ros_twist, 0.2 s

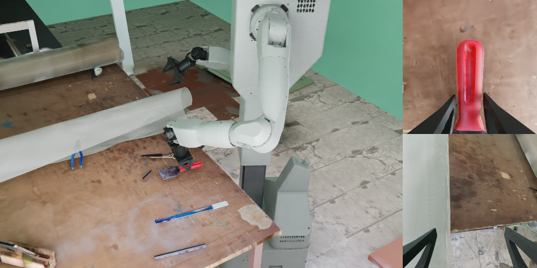R 446 -243 208, 80 1 -60, 31 -86 40, 89. L 350 292 35, -26 -10 -96, -33 95 -1, 35. Base. Camera 336 1878 1297, -3 -82 -56, -100 3 0

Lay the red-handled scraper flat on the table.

right_twist: {linear: {x: 0.000, y: 0.000, z: 0.000}, angular: {x: 0.00, y: 0.00, z: 0.00}}
right_gripper: {position: 0.089}
left_twist: {linear: {x: 0.003, y: 0.008, z: -0.055}, angular: {x: 0.03, y: 0.00, z: 0.02}}
left_gripper: {position: 0.000}
cmd_vel: {linear: {x: 0.000, y: 0.000}, angular: {z: 0.00}}
